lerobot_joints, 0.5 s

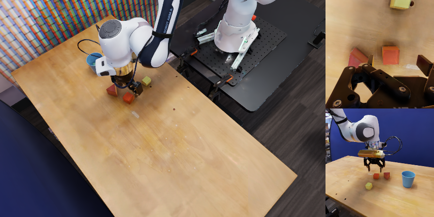R joints -16 25 5 -127 -3 152 -24, 539 -100 62, -1 1 -100, -25 97 1, 84. Camera 747 368 861, -29 -34 -89, -75 66 -1
{"j1.pos": -16.1, "j2.pos": 25.4, "j3.pos": 5.5, "j4.pos": -126.8, "j5.pos": -2.6, "j6.pos": 152.3, "j7.pos": -23.9, "grip.pos": 95}

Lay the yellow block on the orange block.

{"j1.pos": -17.7, "j2.pos": 15.9, "j3.pos": 4.1, "j4.pos": -141.3, "j5.pos": -1.1, "j6.pos": 157.7, "j7.pos": -21.2, "grip.pos": 100}
